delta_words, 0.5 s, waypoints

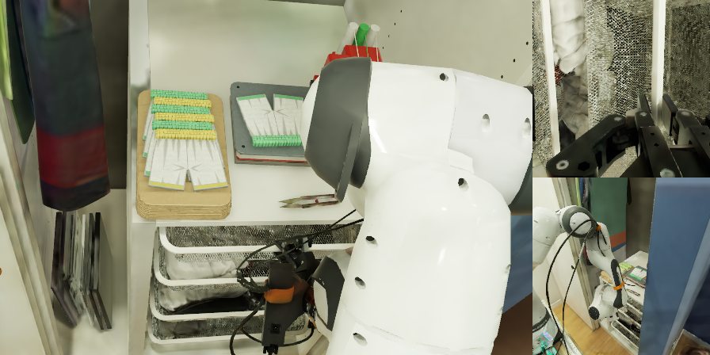R 226 956 512, -28 58 76, -8 -80 59, 17. Camera 885, 17 81 57, 98 -20 0

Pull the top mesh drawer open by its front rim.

R right 9 up 2 near 79 tipnear 10 tipright 2 close 17
